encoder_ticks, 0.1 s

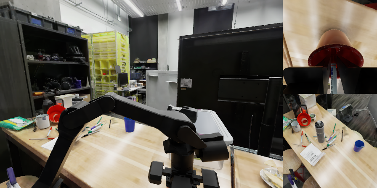R joints -59 119 98 -63 -15 106, 259 -338 64, 27 4 -96, -27 96 -4, 9. Camera -113 -427 442, 83 52 -19, 53 -85 0
1381,3397,3165,1331,1881,3257,9

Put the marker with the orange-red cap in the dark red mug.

1384,3395,3163,1334,1886,3257,25
